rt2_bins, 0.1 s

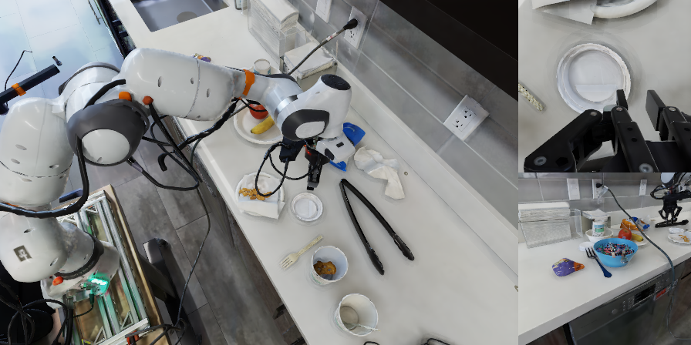R 666 -137 65, -14 -17 -98, 64 74 -22, 25. Camera 313 -444 880, 25 44 -86, 87 -49 0

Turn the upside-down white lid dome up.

0 128 127 123 128 128 128 180
